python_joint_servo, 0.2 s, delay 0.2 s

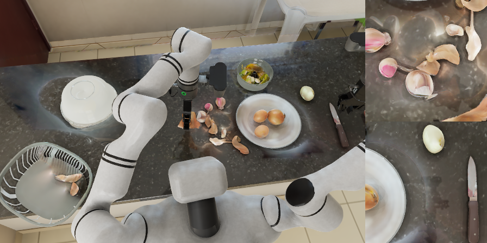R joints 65 21 -142 -45 -64 -111 171, 273 -478 163, 0 -1 -100, -12 -99 1, 20. L joints 50 87 10 28 25 94 -118, 358 -13 74, 0 0 -100, -98 21 0, 53. Camera -137 69 883, 52 -7 -85, -13 -99 0
right.servo_j([1.135, 0.367, -2.478, -0.792, -1.116, -1.945, 2.993])
right.gripper.move(0.020)
left.servo_j([0.878, 1.525, 0.178, 0.483, 0.429, 1.645, -2.057])
left.gripper.move(0.053)

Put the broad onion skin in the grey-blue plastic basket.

left.servo_j([0.852, 1.309, 0.181, 0.787, 0.433, 1.560, -2.083])
left.gripper.move(0.013)
